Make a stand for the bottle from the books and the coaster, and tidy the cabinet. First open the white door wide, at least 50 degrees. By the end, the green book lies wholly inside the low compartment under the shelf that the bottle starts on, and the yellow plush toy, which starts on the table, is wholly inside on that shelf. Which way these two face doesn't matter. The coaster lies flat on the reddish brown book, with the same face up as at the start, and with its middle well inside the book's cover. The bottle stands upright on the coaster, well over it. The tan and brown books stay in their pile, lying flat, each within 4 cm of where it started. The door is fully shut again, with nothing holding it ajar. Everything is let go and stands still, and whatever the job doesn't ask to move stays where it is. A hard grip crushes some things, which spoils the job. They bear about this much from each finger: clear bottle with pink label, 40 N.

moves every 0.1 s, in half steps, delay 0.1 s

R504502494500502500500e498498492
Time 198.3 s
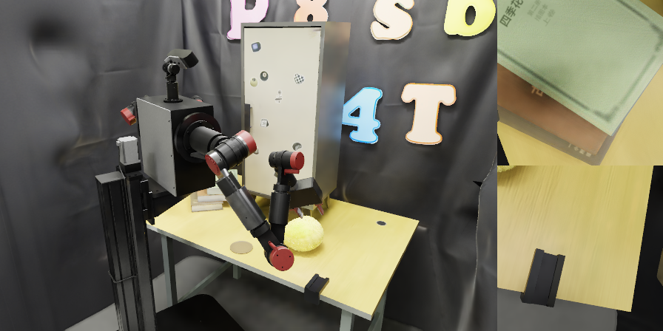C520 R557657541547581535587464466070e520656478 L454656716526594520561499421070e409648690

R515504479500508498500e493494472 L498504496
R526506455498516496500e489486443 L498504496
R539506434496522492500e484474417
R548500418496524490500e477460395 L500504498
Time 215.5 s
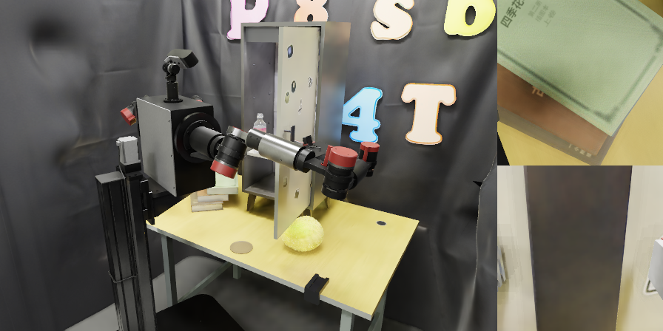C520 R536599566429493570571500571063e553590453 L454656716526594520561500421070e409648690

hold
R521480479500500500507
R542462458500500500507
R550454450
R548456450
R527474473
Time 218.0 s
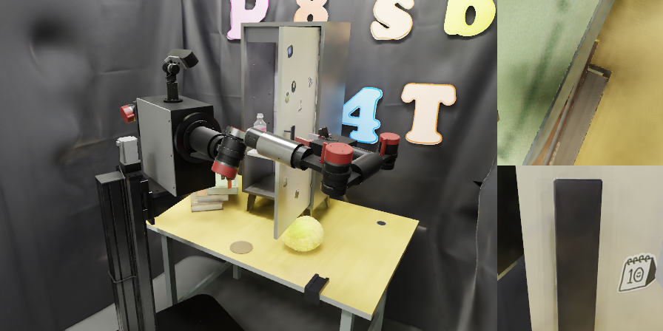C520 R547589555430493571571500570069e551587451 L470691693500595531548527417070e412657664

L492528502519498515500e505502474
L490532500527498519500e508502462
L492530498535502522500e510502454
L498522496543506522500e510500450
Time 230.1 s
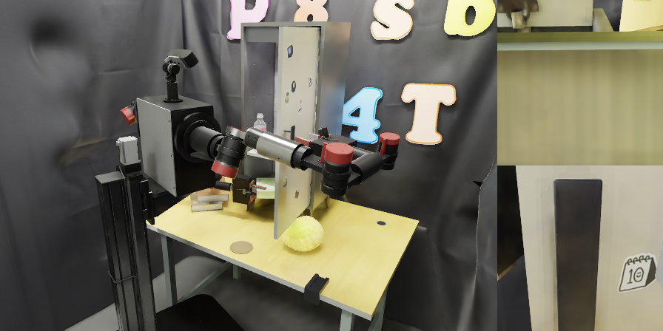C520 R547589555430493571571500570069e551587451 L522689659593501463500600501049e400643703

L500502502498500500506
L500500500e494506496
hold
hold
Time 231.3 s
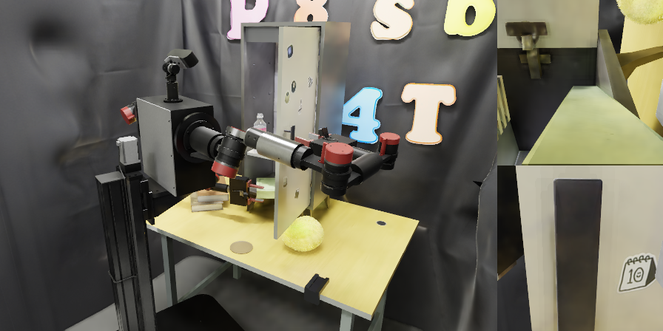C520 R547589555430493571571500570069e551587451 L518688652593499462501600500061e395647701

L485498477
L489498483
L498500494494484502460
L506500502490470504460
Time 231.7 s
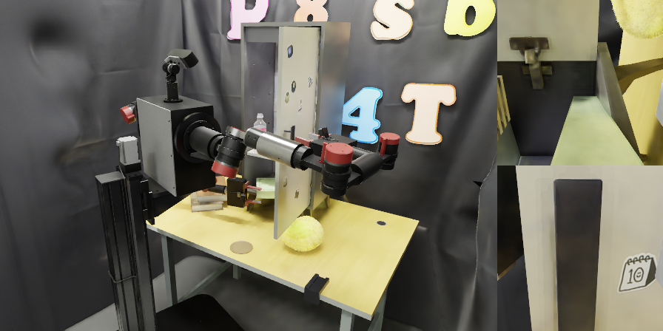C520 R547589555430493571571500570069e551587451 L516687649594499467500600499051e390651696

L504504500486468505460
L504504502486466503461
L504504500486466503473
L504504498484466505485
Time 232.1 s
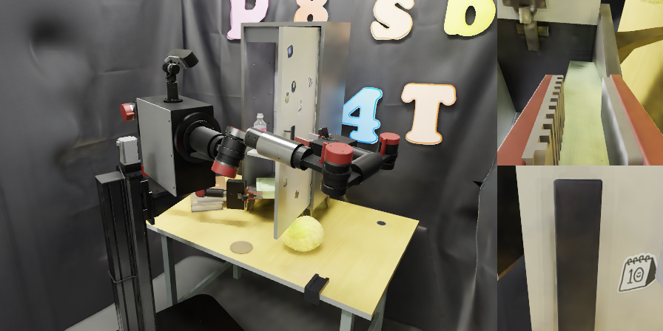C520 R547589555430493571571500570069e551587451 L517688649599500488499600491009e382660682

L504502500484466503500
L502504502486466503500
L504504504486466503500
L504504504486466503500
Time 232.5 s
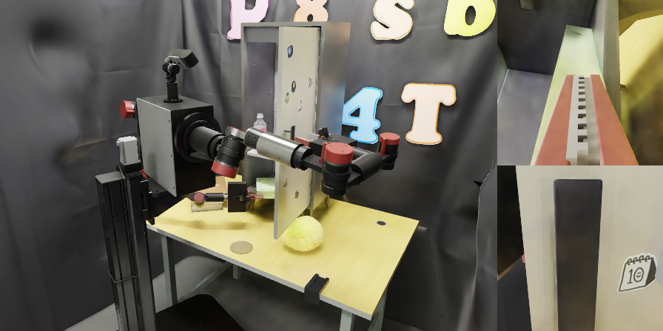C520 R547589555430493571571500570069e551587451 L518688649599503515501598480000e378666654

L504502504486466503500
L502504502486466503500
L502504502486466503500
L502504504486466503500
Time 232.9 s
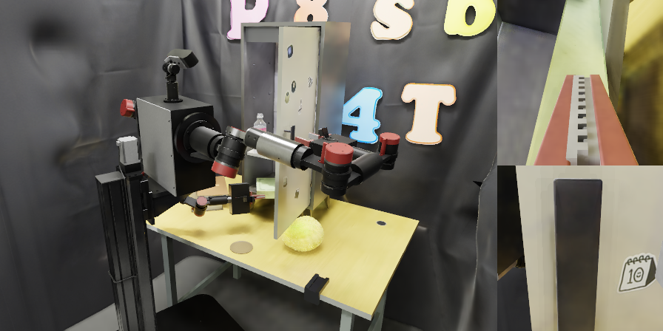C520 R547589555430493571571500570069e551587451 L519688649592507538505596471000e383664632

L502504504488466505500
L502504504488466505500
L501502514492480502500
L503500526498494500500
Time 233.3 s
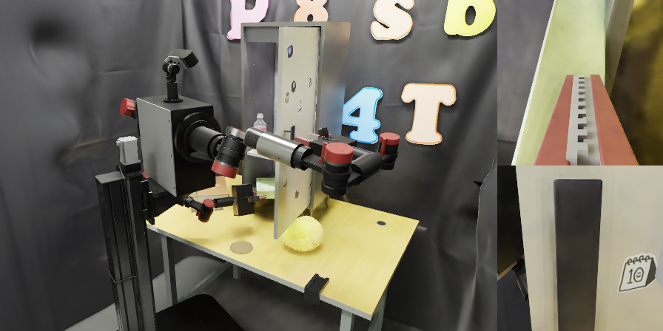C520 R547589555430493571571500570069e551587451 L520689649583513555509593465000e391659619

L501504532
L501502532e501510524
L501502532e501510526
L501504532
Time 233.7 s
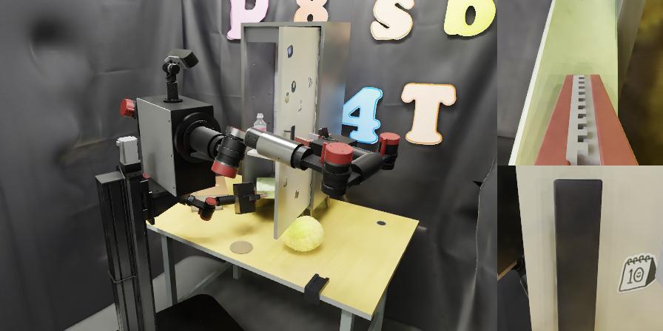C520 R547589555430493571571500570069e551587451 L521689655582514556509593464000e392660621

L503502532
L499502522
L499502522
L501504528
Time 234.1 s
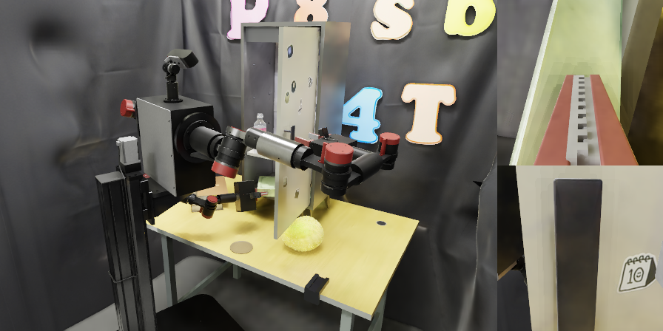C520 R547589555430493571571500570069e551587451 L522689659582514555509593464000e392661624

L500504534
L501502532
L501502532
L501502532
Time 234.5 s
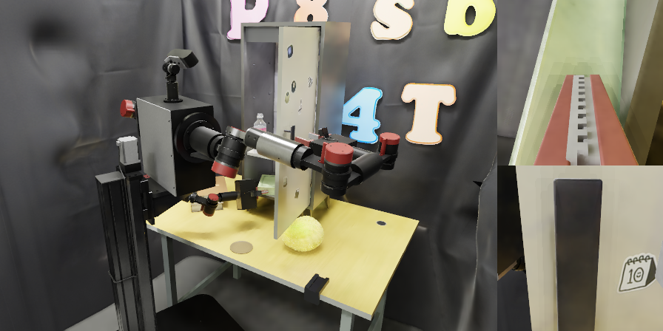C520 R547589555430493571571500570069e551587451 L523689665582514555509593464000e393662627

L501502532
L499502522
L499502522
L501502528
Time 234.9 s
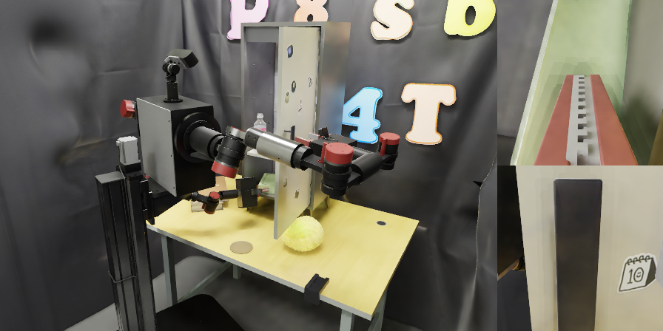C520 R547589555430493571571500571069e551587451 L524689670582514555509593464000e393662629

L500502534
L500502534
L500502534
L501502532
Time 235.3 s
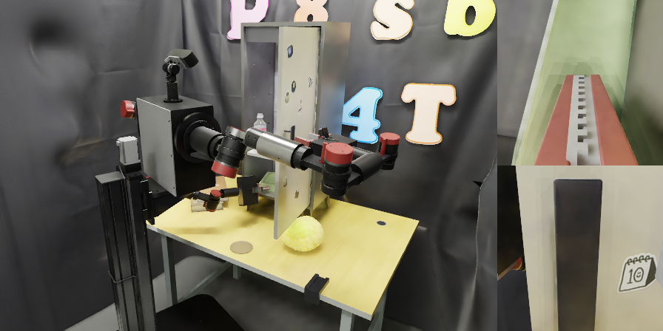C520 R547589555430493571571500571069e551587451 L525689676582514555509593464000e394663632

L501502532
L499502522
L473476481
L450450446
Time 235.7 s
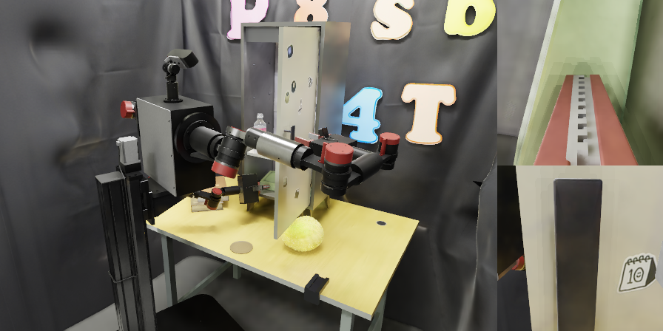C520 R547589555430493571571500571069e551587451 L524687680582513556509593465000e393663633

L441448431498498500540
L439448431498498500540e439480427
L462474462500500502540e462488462
L486502493500500502540
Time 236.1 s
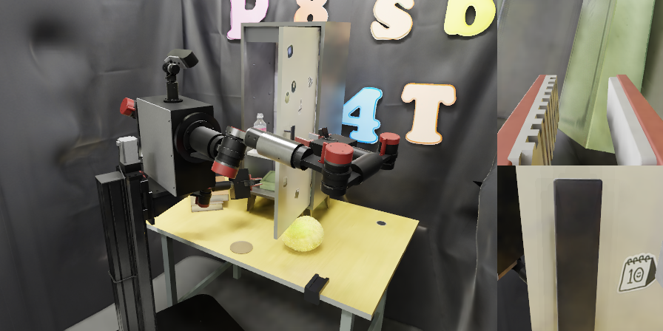C520 R547589555430493571571500571069e551587451 L514676666582513556509593465026e383660619

L496506504500498502528
L496502506500498500516
L496502506
L496502504
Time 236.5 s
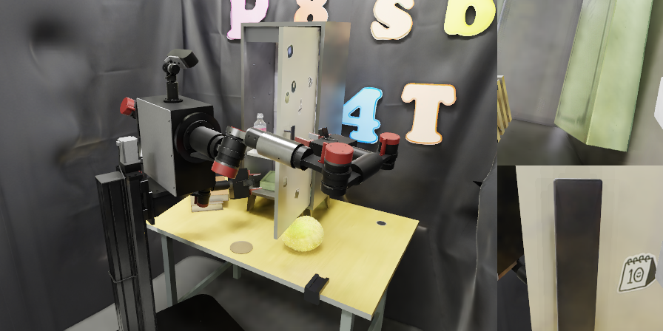C520 R547589555430493571571500571069e551587451 L514675665582513556509593464060e382660618

L496502502
hold
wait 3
L502502500e502500500
L504504500496500500500e504500500
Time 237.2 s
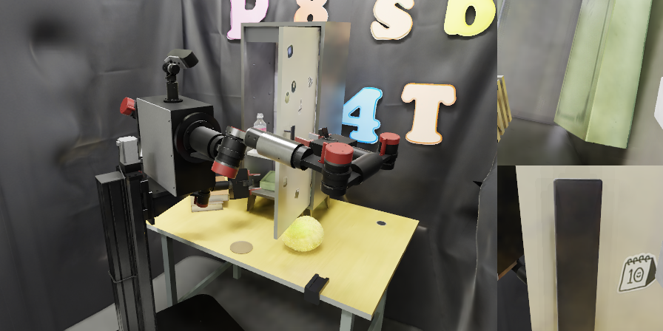C520 R547589555430493571571500571069e551587451 L513676666582513556509593464060e382660618

L504506498490498500500e506500502
L508512496484496499500e510502504
L512516493480496499500e514502507
L513520489478498499500e516502507
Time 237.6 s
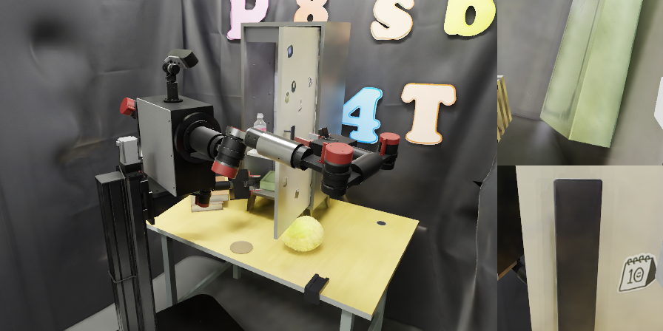C520 R547589555430493571571500571069e551587451 L514678665581518556510589456060e383660619

L515526483474498499500e516502507
L517534477470498501500e522502509
L519540469468498503500e524502511
L520544461468500507500e526502511
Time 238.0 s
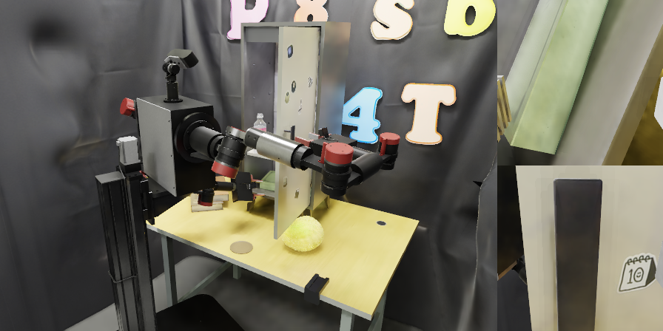C520 R547589555430493571571500571069e551587451 L517685661580529553511578439060e387660620

L518548451466502508500e526500511
L517552441463502510500e528500511
L515556431463504512500e530500511
L512558422465506514500e528498511
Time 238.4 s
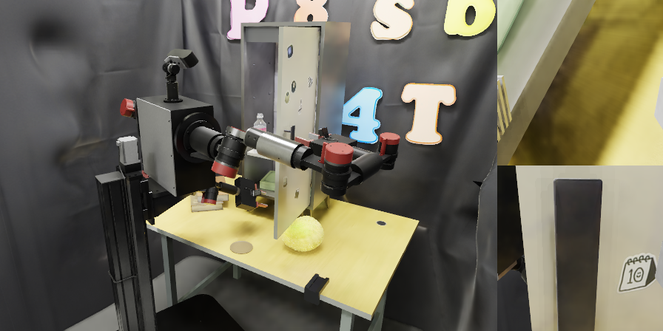C520 R547589555430493571571500571069e551587451 L521696650578548541505560421060e392661623

L506556416467508518500e528498511
L500554410467510520500e528498511
L494550406467512520500e526498511
L488548403471514521500e526496511
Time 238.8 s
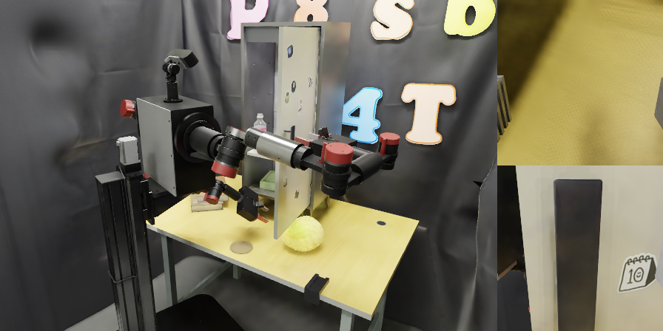C520 R547589555430493571571500571069e551587451 L521710628570568519491535407060e398660625

L482542405473514521500e524496509
L478536409477514521500e524496509
L474530413479514521500e522496509
L472526423481514519500e520496507
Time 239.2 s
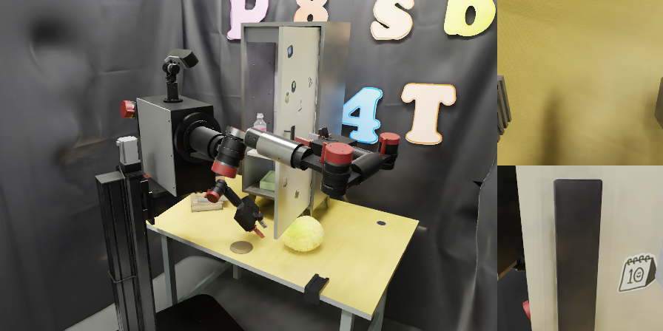C520 R547589555430493571571500571069e551587451 L516718608559580498477515404060e403659627

L471520433483512517500e516496507
L473516443487510515500e514498507
L478512453489510512500e512498505
L484508467494508508500e506498504
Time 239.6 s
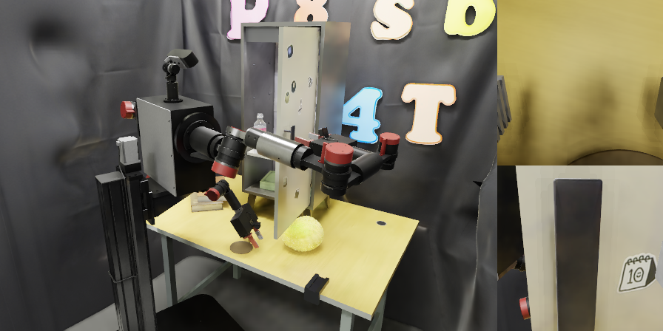C520 R547589555430493571571500571069e551587451 L511722596550585486469503405060e406659628

L491504484496504504500e504500502
L496502496e500500500
L500500498
hold
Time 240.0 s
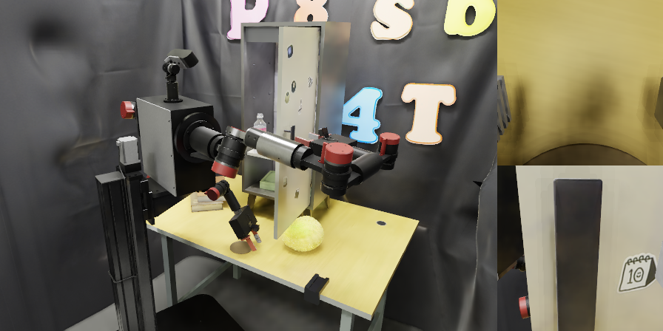C520 R547589555430493571571500571069e551587451 L509723593547586483466500406060e406659628

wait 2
L500502502
L498504500
L498504500
L498504500e491496476
L498504500e491494472
L496506498
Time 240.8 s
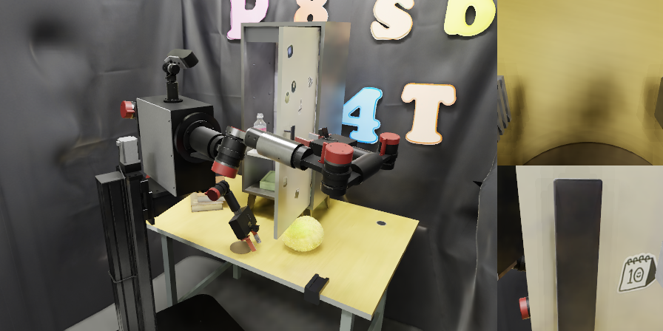C520 R547589555430493571571500571069e551587451 L509724593547586483466500406060e405658626

L498506500
L498504500
L498504500
L498506500e497496488
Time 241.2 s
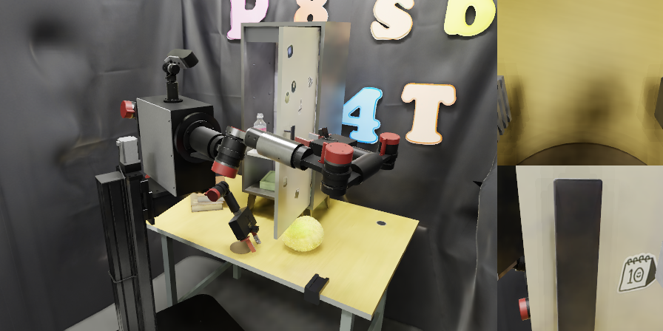C520 R547589555430493571571500571069e551587451 L509724593548586482466500406060e405658625

L498506500e497496486
L498504498
L498504498
L498504500
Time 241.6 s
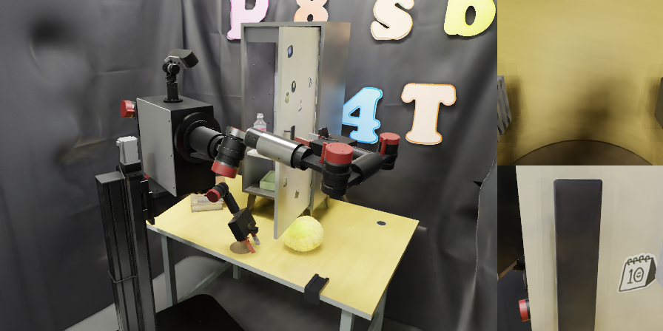C520 R547589555430493571571500571069e551587451 L508725593547586483466500406060e404658623

L498504500
L498504500
L498506500
L500504500
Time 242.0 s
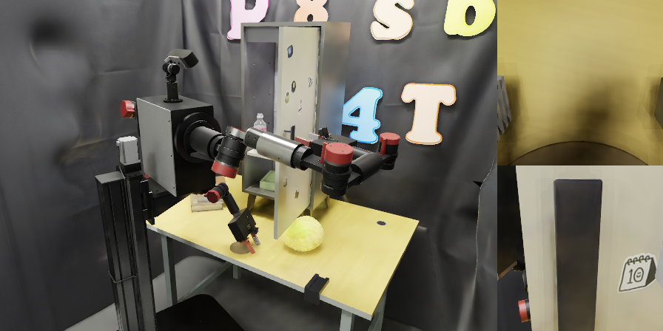C520 R547589555430493571571500571069e551587451 L508726592548586482466500406060e404658623

hold
L500502500
hold
L500502500
L500504500
hold
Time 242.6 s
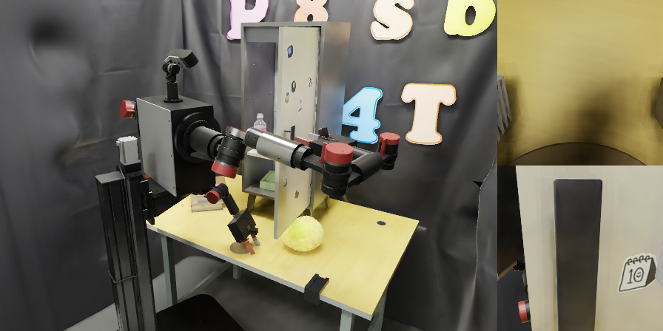C520 R547589555430493571571500571069e551587451 L508727592548586482465500406060e404658623

L500504500
hold
hold
L500502500
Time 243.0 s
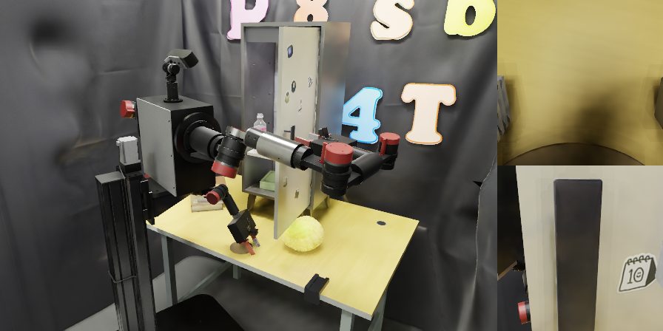C520 R547589555430493571571500571069e551587451 L508727592547586482465500406060e404658623

L500504500
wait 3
L498498500
L498496500
hold
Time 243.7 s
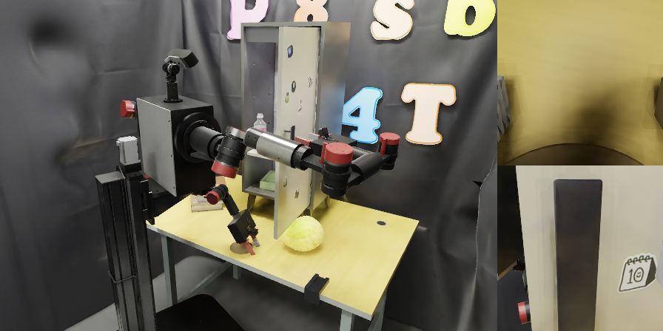C520 R547589555430493571571500571069e551587451 L508727592548586482466500406060e404658623

hold
hold
L496502502
L492502504
L482502507
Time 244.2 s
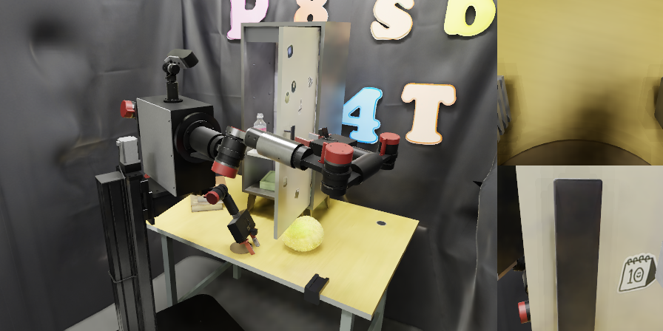C520 R547589555430493571571500571069e551587451 L507727593548586482466500406060e402659624

L476502509
L472502509
L472502509
L472502509e469502485
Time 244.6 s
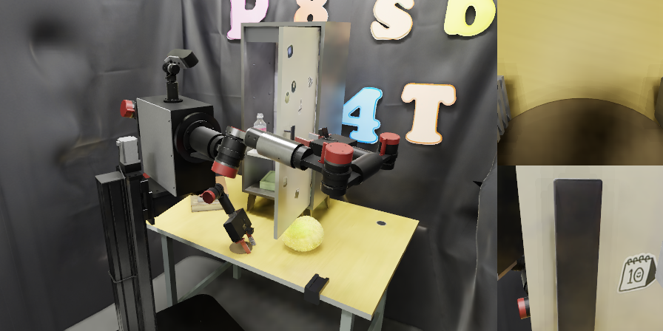C520 R547589555430493571571500571069e551587451 L503727595548586482466500406060e398660624

L472502509e469500481
L472504509
L474502509
L472502509
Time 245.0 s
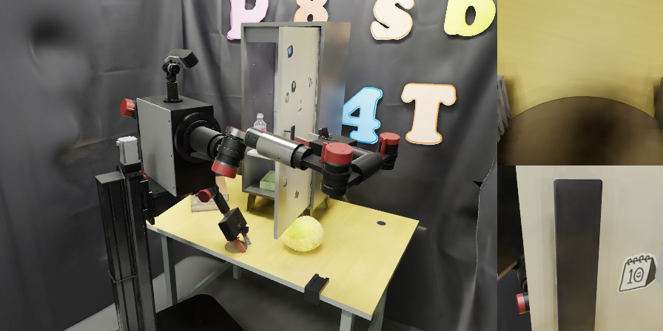C520 R547589555430493571571500571069e551587451 L497727597548586483466500406060e391661622

L472502509
L472502509e471498483
L471502511e471494479
L471502511
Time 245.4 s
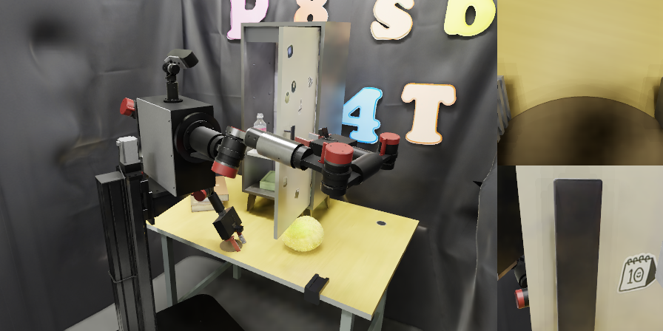C520 R547589555430493571571500571069e551587451 L491727599548586482466500406060e385661621

L474500507
L472502509
L472502509
L472502509e473494487
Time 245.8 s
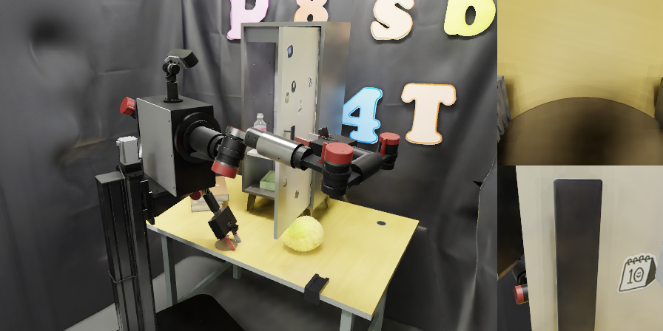C520 R547589555430493571571500571069e551587451 L486727601548586483466500406060e379661620

L472502509e473492483
L472502509
L472500509
L474502509
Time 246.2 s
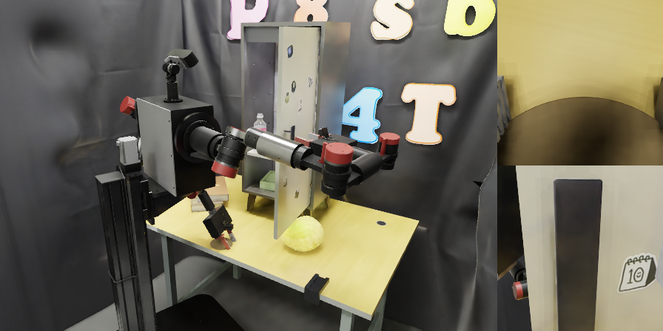C520 R547589555430493571571500571069e551587451 L481727603548586483466500406060e374661619

L474502509
L472502509e474494491
L472502509e474492489
L472502509
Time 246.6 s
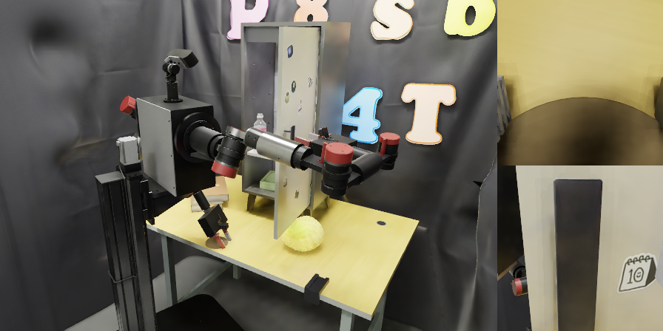C520 R547589555430493571571500571069e551587451 L474727605548586482466500406060e367660619

L472500509
L472500509
L474502509
L474502509
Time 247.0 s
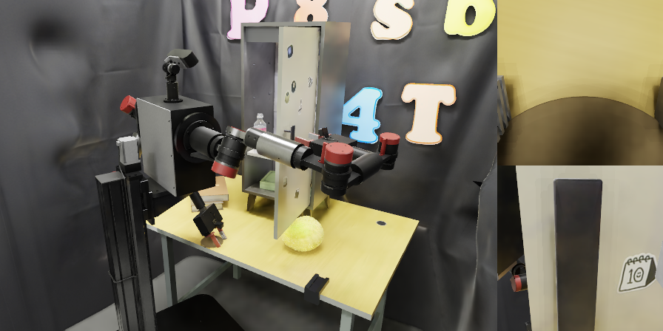C520 R547589555430493571571500571069e551587451 L470727607548586483466500406060e363659620

L472502509
L472502509
L472502509e474490495
L472500509e474490493
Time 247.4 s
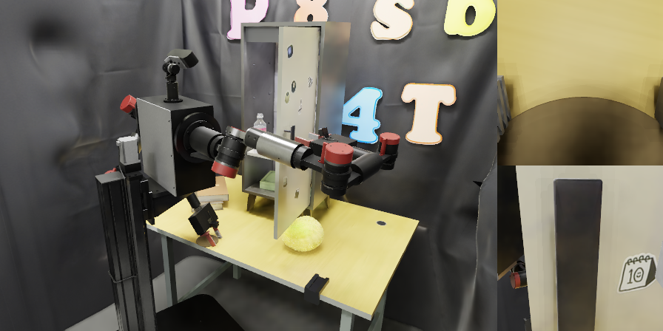C520 R547589555430493571571500571069e551587451 L464727609548586483466500406060e357658621

L472500509
L474502509
L474502509
L472500509
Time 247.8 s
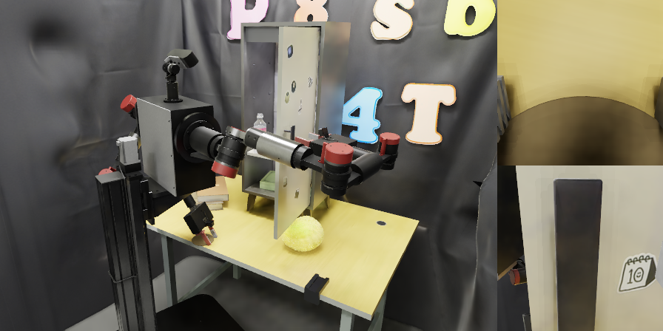C520 R547589555430493571571500571069e551587451 L459727611548586483466500406060e352657621

L471500511
L471502511
L472502509
L472502509
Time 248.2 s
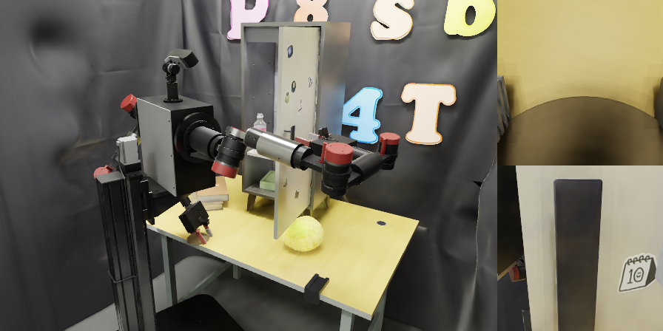C520 R547589555430493571571500571069e551587451 L453727613548586483466500406060e346656623

L474502509
L474500509
L474500509
L472502509
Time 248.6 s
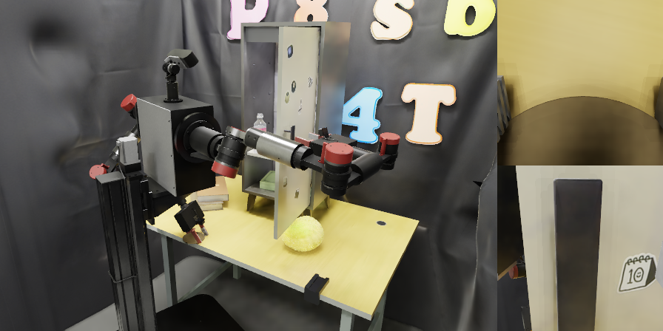C520 R547589555430493571571500571069e551587451 L447727615548586483466500406060e340653625

L472502509
L472502509
L472500509
L474500509
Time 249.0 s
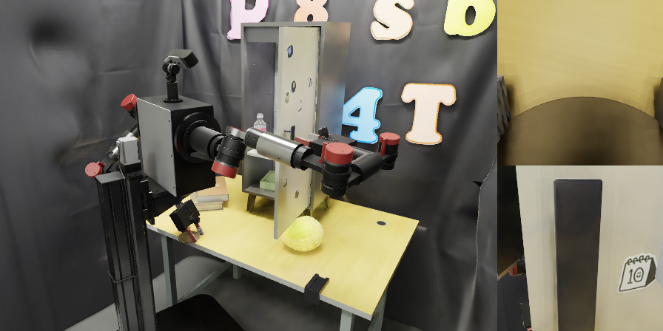C520 R547589555430493571571500571069e551587451 L441727617548586483466500406060e335651627

L480502507
L486502505
L488500503
L488500503
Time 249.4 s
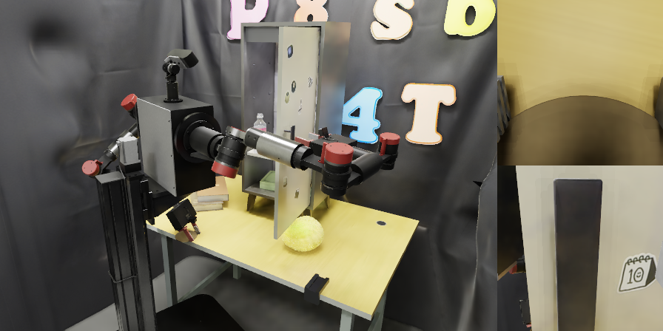C520 R547589555430493571571500571069e551587451 L438727619548586483466500406060e332650629

L492500502
hold
L504460498
L508422496
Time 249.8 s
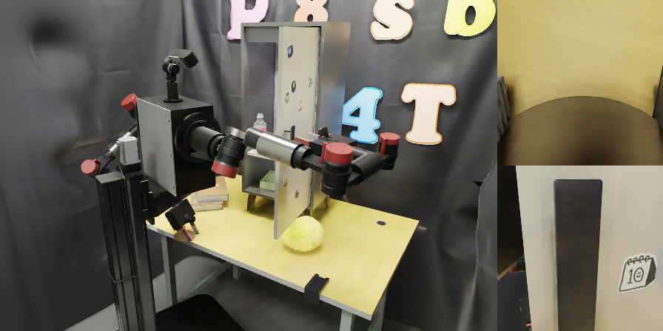C520 R547589555430493571571500571069e551587451 L437726619548586483466500406060e331649629

L504448496
L500488500
hold
hold
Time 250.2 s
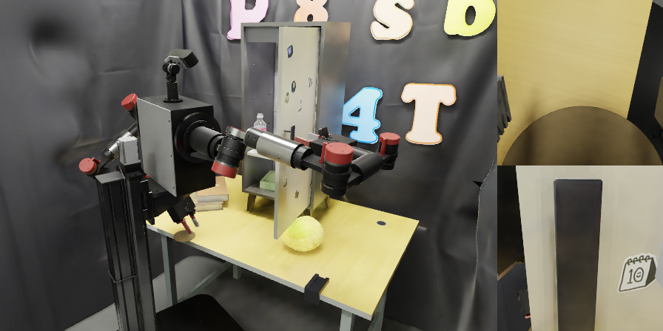C520 R547589555430493571571500571069e551587451 L438717619548586482466500406060e330647625

hold
L488500497514506495476
L478500497529510489476
L472500495531512489485
L472500495529512489495
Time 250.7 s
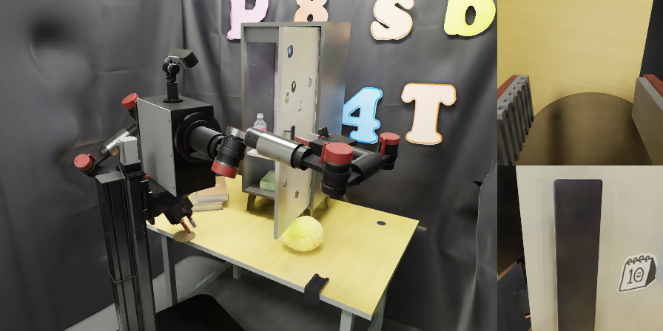C520 R547589555430493571571500571069e551587451 L435717619552585492462514409040e326642622

L472502497531512487500
L472502497531514487500
L472500495531514489500
L472500495531512489500e491426432
